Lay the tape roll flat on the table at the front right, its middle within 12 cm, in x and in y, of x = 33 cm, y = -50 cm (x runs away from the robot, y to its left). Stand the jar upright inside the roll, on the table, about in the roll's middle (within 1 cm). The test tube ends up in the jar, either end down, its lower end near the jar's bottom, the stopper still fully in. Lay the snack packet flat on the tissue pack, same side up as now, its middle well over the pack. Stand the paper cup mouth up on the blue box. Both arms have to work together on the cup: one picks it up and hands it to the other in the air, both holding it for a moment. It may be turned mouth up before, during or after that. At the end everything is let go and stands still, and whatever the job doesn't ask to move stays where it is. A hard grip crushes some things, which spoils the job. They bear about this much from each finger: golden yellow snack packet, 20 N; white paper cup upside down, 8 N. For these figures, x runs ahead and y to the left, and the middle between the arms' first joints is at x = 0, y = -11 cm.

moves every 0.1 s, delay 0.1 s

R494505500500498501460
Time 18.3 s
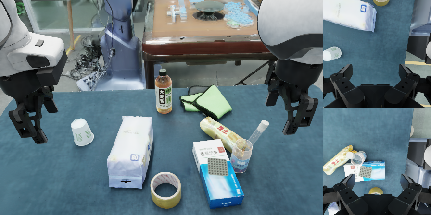C541 R557596343500600500505500400085e563512224 L431594340502600503509503400085e438512219

R488510499499496501460
R477519499499492503460
R467528498498488504469
R461535498498486505478
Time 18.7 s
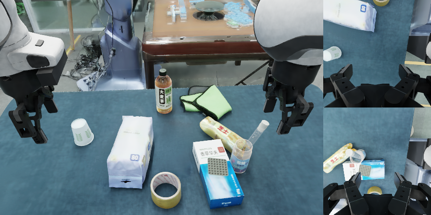C541 R554597342499600499509499400058e564512225 L431594340502600503509503400085e438512219

R459538497498485505488
R460539497499485506500
R460538497499485506500
R461537497499485506500
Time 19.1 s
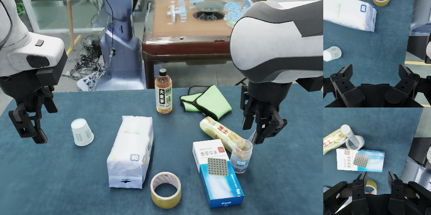C541 R543606341495600496523498403040e566510230 L431594340502600503509503400085e438512219

R461537497498486505500
R461537497498486505500
R461538497498485506500
R461538497498485506500
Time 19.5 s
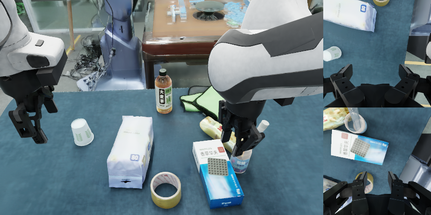C541 R532616340492599493537497407040e567507237 L431594340502600503509503400085e438512219

R462539497498484506500
R463539497498483506500
R463540497498483506500
R464541497498484506500
